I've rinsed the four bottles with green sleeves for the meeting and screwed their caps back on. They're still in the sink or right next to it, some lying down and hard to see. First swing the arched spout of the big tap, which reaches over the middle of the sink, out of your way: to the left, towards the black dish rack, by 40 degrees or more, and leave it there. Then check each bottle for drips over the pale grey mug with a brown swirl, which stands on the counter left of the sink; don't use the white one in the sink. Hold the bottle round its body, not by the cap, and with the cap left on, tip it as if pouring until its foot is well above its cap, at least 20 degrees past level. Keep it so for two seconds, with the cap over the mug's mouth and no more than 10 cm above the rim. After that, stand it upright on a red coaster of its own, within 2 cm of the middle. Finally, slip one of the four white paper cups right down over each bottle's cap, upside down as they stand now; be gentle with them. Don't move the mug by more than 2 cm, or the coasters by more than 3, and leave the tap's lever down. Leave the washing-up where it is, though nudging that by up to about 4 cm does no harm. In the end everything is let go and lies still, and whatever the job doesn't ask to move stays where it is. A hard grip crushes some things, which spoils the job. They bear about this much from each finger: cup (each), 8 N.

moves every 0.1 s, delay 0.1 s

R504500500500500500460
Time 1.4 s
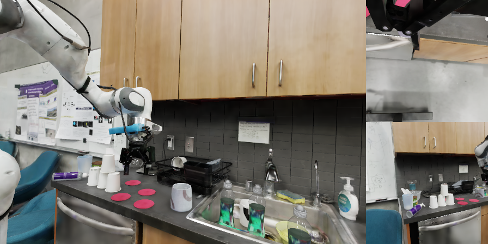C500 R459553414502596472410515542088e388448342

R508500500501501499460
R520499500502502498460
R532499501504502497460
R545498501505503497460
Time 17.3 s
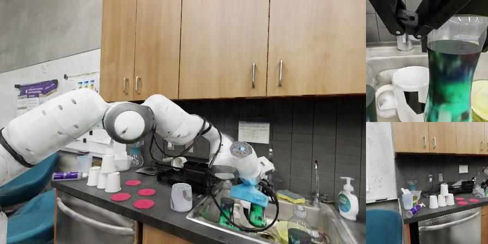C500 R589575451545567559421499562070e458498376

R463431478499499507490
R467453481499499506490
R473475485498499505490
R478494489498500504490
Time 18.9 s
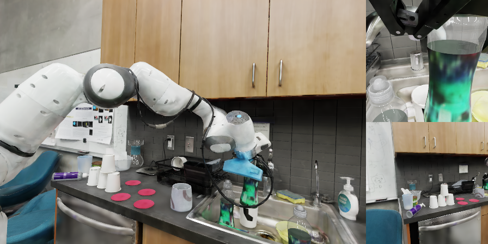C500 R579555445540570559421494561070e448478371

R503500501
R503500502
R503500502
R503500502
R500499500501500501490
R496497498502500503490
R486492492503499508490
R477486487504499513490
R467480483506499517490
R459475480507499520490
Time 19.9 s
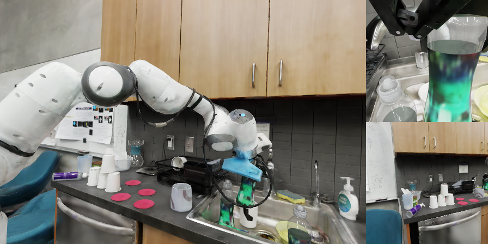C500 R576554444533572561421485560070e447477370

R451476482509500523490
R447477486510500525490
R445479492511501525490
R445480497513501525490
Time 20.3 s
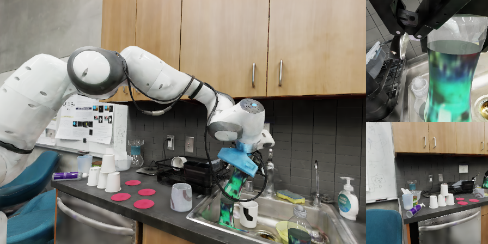C500 R565548439515572567427463557070e444472365

R446482502513502525490
R447483505514502525490
R448484508514502525490
R448484510515503525490
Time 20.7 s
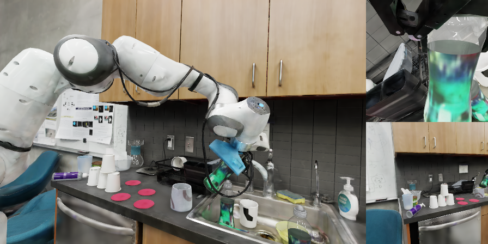C500 R550543439497566575440439551070e441468361

R448486511515503525490
R448488511514503525490
R448490511514503525490
R447491512514502525490
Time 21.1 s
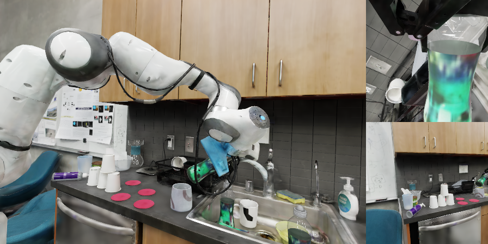C500 R536541443482553583459419542070e439466359

R447493511513502525490
R448495511513502525490
R449496511512503525490
R449497510512503525490
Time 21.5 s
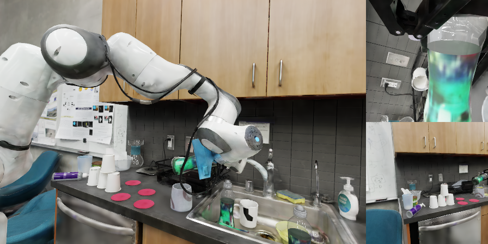C500 R521541446469536588482407532070e438465357

R449498510512503525490
R449499510512502525490
R451499509512502526490
R454500509512503525490
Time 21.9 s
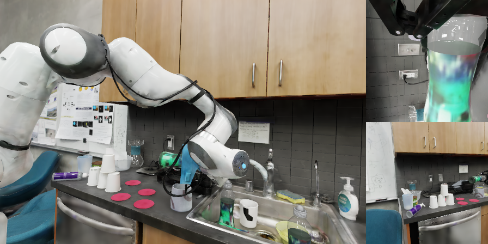C500 R506543450462517591507403521070e438465357

R468498506509503519490
R473499506508503517490
R478499506508503517490
R480499506508503516490
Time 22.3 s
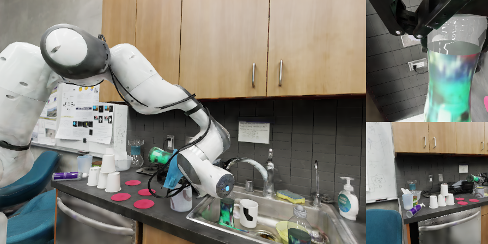C500 R495544452459502591526404514070e438465357

R485499505507504513490
R488499505506504512490
R491498504505504511490
R492497504505503510490
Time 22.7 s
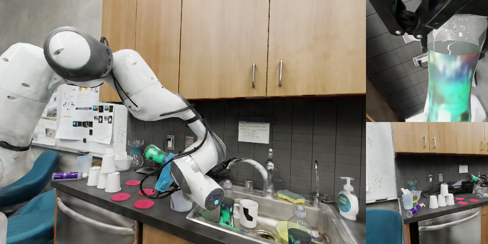C500 R489545453460492591538408509070e439466357

R493497504505503509490
R494498504505503509490
R495498504504503509490
R495498504504503509490
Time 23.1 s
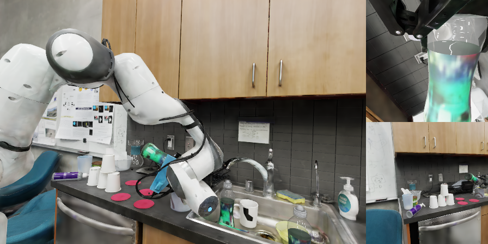C500 R485546454460486591545411506070e440467357

R498497503504504507490
R500497502503504505490
R502496502502504503490
R503496501502503502490
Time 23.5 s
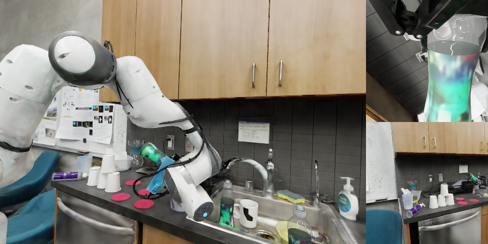C500 R483546454461483590549413504070e441467357

R504495502502503502490
R504495502502503502490
R503497501502503502490
hold
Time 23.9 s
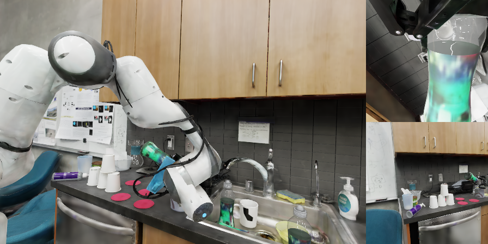C500 R484545454463481591550413502070e441467357

hold
hold
hold
hold
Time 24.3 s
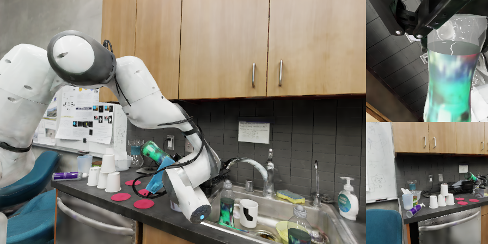C500 R484545454464480591551414501070e441467357

hold
hold
hold
hold
hold
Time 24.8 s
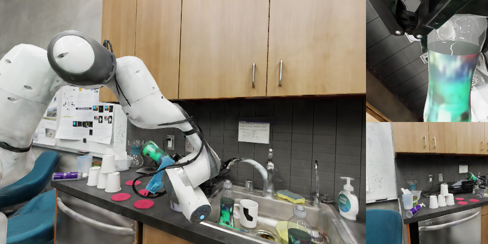C500 R484545454464480591551414501070e441467357

hold
hold
hold
hold
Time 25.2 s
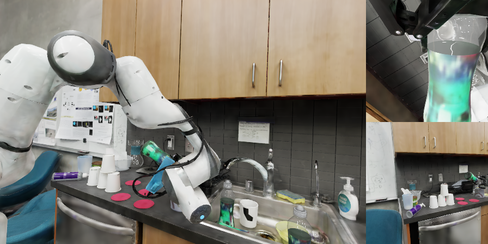C500 R484545454464480591551414501070e441467357

hold
hold
hold
hold
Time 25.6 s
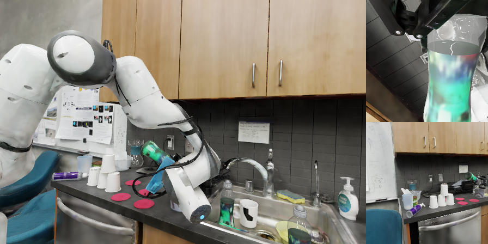C500 R484545454464480591551414501070e441467357

hold
hold
hold
hold
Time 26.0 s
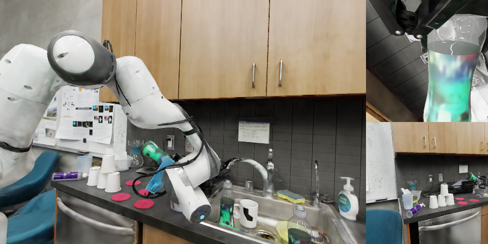C500 R484545454464480591551414501070e441467357

R498500503499499497490
R496500505499499495490
R491499512498497489490
R485498517497496483490
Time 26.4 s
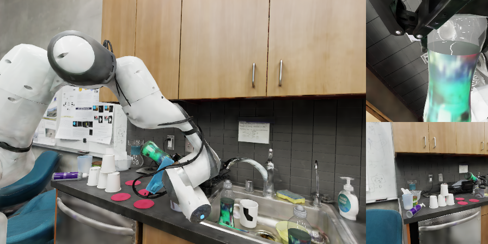C500 R484545455464480591549413500070e441467357

R479497523497494477490
R475496526496493474490
R473496528496493472490
R473496527496493471490
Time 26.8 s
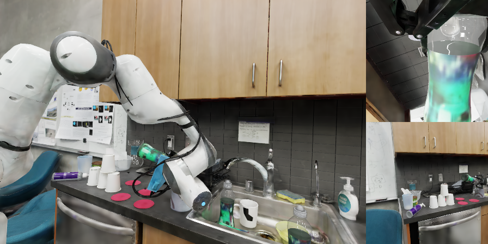C500 R479544462457487589531405502070e438466360

R473497527497493471490
R474498526497493471490
R475499526498492471490
R475500526498492471490
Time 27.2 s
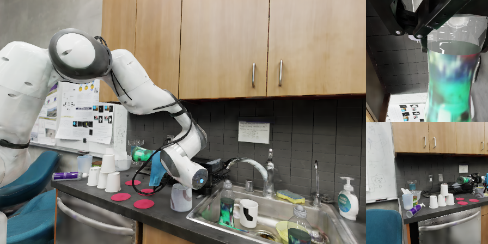C500 R472543471450501586504400503070e432462363

R476500526499492471490
R476501527499492471490
R476501527500492471490
R477501527500492471490
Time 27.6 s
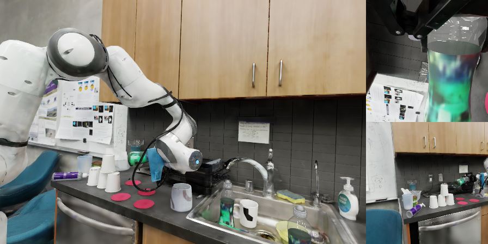C500 R464543480445515582477403502070e427460366

R477501527501492471490
R477501527501492471490
R477501527501492471490
R477501527502492470490
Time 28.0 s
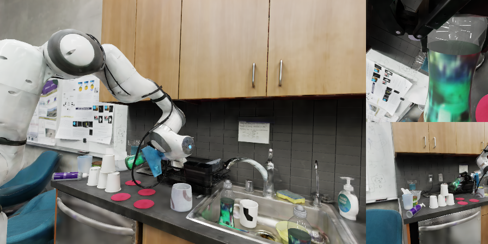C500 R457544490444528578452412497070e422458369

R477501526502492470490
R477501525502492471490
R476501524502492471490
R476500524503491471490
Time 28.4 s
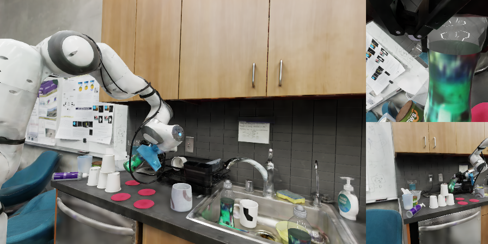C500 R449544499448540575431429490070e417457372

R475500523503491471490
R476500522503491471490
R476501521503491471490
R476501520503491471490
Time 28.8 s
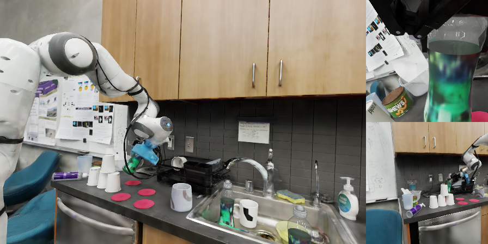C500 R440545508453551572416450481070e413456374

R478502518503491471490
R479503517504491471490
R482506515504491472490
R485509513504491472490
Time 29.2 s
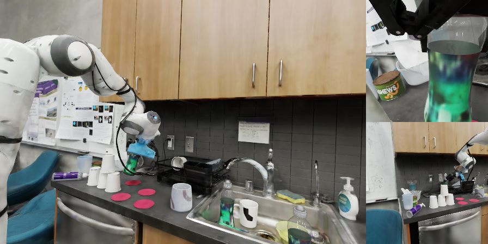C500 R432547514462560570408474472070e409456376

R491514507503492476490
R496519503502493479490
R502522500501496486490
R505522499500497491490
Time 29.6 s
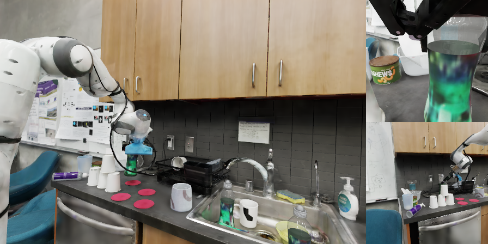C500 R427550517470565570407495464070e407456378

R506516499500499494490
R505513500500499496490
R504510500500500496490
R503509501501500497490
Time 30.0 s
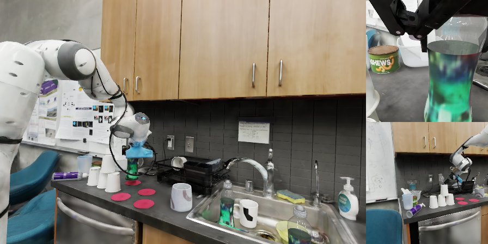C500 R428555517471567569407498463070e408457380

R503508501501500497490
R502508501
R502509501
R502507501
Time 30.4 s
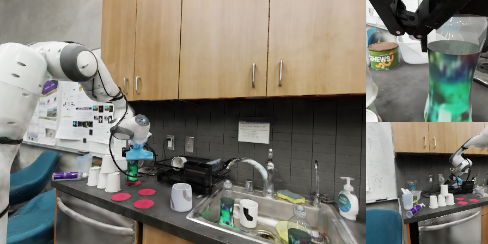C500 R428557517471567569407499462070e409458380

R502505501
R502502501
R502500502
R502500502
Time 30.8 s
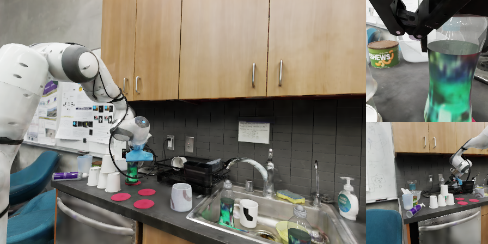C500 R428559517471567569407499462070e409458381

R503500501
R502500501
hold
hold
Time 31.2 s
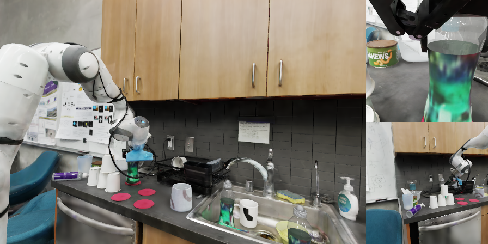C500 R429559517473567569407501463070e409459381

hold
hold
R500500500500500500519
R500500500500500500519
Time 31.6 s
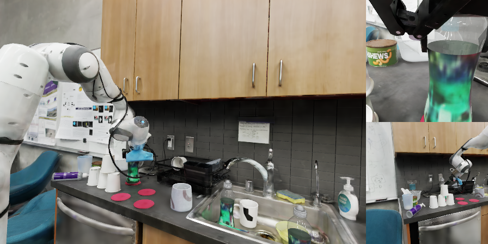C500 R429559517473567569407501463070e409459381

R500500500500500500519
R500500500500500500512
hold
hold
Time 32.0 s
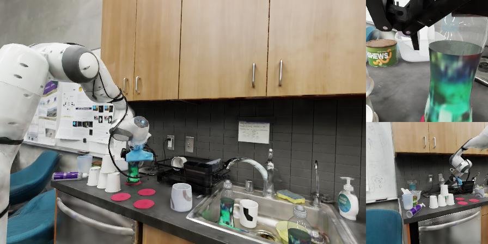C500 R429559517473567569407501463088e409458381

R501497497
R502495494
R506487486
R509479478
R512470468
R511465460
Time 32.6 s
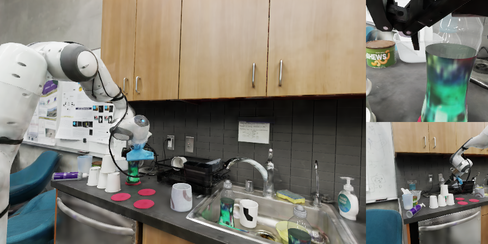C500 R431556516474567570407503463088e408458380

R515469455497495500500
R519475452495492498500
R526486452494490497500
R530495454493491498500
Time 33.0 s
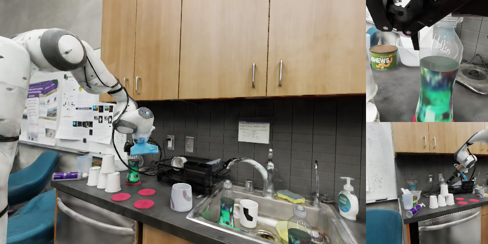C500 R437548508473567569409505459088e404454372

R532501456493491498500
R532505458494490498500
R532506460494490498500
R532505462495490498500
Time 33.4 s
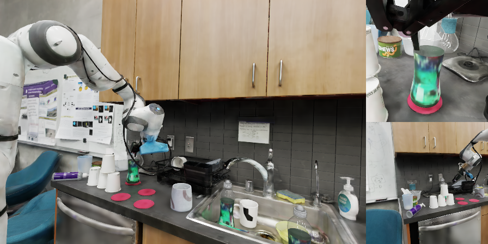C500 R448548497471571564412507453088e404453369

R533504465495491498500
R534504467495491498500
R535505468495491498500
R536506469495491499500
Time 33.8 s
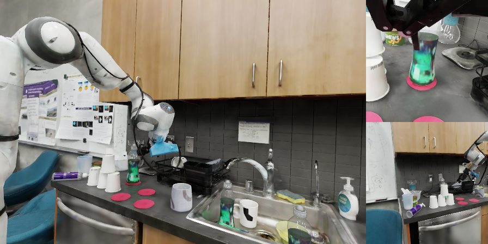C500 R459549488470575559416509446088e407453367

R537508469496491499500
R538509469496491499500
R538509469495491499500
R537509469495492499500
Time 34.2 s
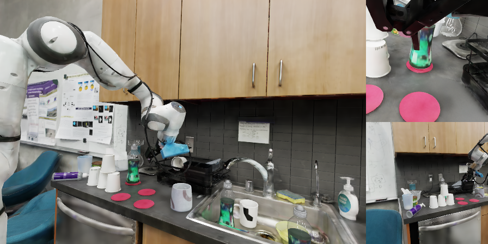C500 R470551479469577555420510441088e411454367

R537508469495492499500
R537508469495492500500
R537509468495493500500
R538509468495493500500
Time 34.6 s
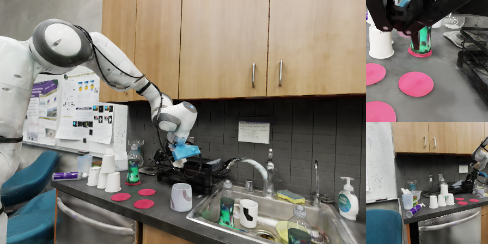C500 R481553471469580551424511436088e416455367

R538510467495493499500
R538510467495493499500
R538511468495493499500
R538511468495493500500
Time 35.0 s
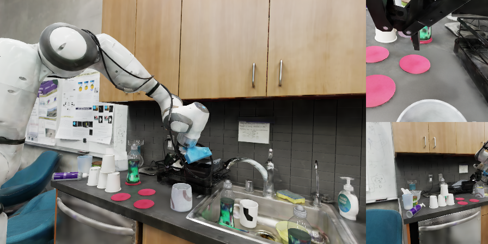C500 R493556463469582548428513432088e422458368

R538513468495493500500
R539514468494493500500
R539515468494494499500
R539516469494494499500
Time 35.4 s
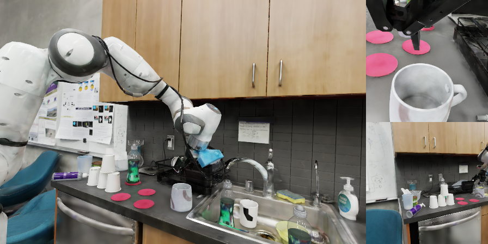C500 R504559456470585544432513428088e428461368

R538517470494493499500
R538519471494493499500
R539521472494493499500
R539522472493493499500
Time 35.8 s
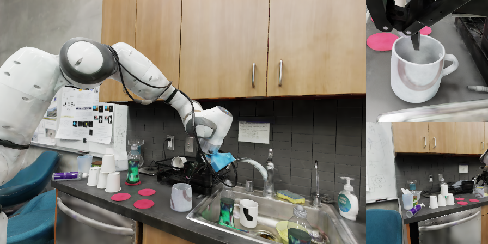C500 R515564449472587540436514424088e435466369

R539524473493493498500
R539525474493493498500
R539527475493494498500
R539527476493494498500
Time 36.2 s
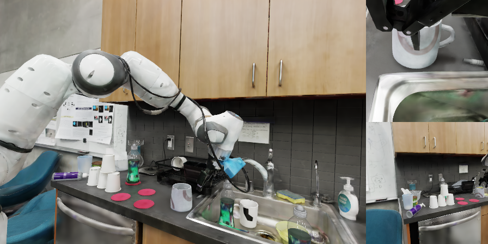C500 R527571444474590534441514420088e442472370

R539528477493494498500
R539529477493493498500
R538530478493493497500
R539531478492494497500
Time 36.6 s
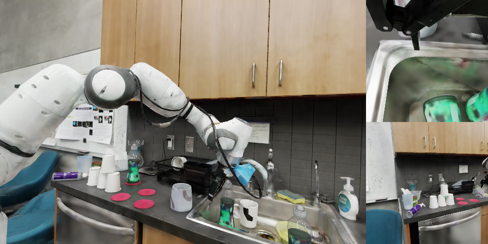C500 R538579440477593529447513416088e449480372

R538532479492494497500
R539532480492494497500
R537531481493494497500
R533528482493495497500
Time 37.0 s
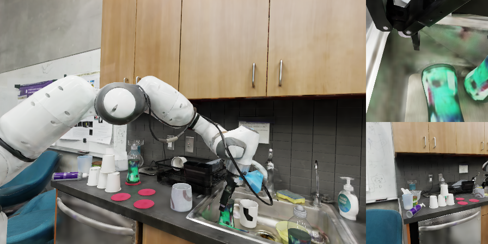C500 R548588436481595524453513413088e455490374

R528524483494496498500
R519515485495497499500
R516512486495498500500
R513510486495498500500
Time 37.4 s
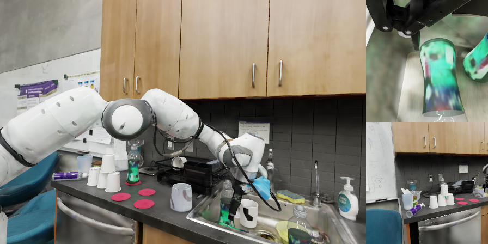C500 R556594435485597521457513411088e459499375

R512509485494498500500
R511510485494499500500
R509510485495499500500
R508510485495499501500
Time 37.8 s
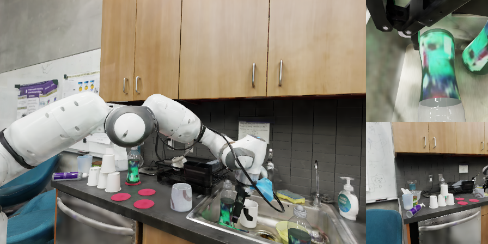C500 R559596434486597520459513410088e461503376

R508509485495499501500
R508509485494499500500
R506507485495499501500
R503505486495500501500
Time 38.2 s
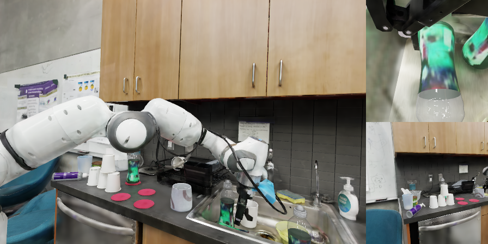C500 R561599434488597519460513409088e461506376

R501503486495500502500
R500502486495500502500
R500502485495500502500
R499502485495500502500
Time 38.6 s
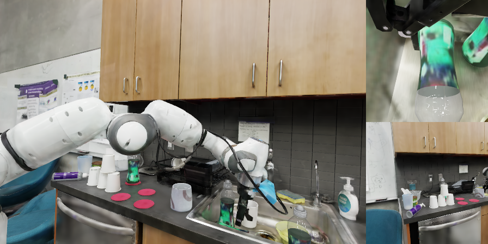C500 R562599434488597519460512409088e462508376

R500502488496501502500
R500502493
R500501497
hold
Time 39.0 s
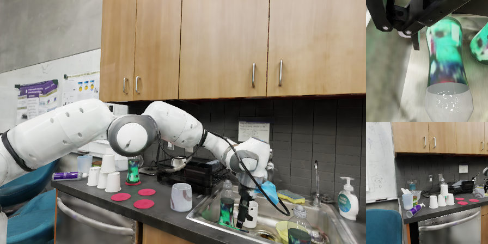C500 R562599430486598515461509408088e462509376

hold
hold
hold
hold
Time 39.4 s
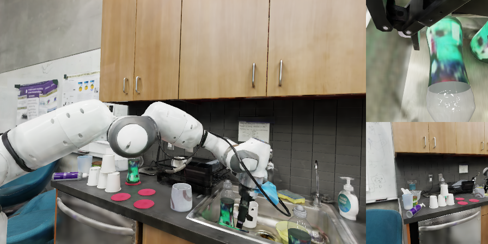C500 R562600430486598515460508409088e462509376

R499503501
R498506502
R496516504
R495525506
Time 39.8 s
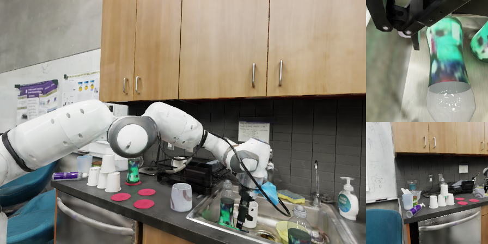C500 R562600430486598515459508409088e462510376

R495534507
R496540509
R497539509
R498535508
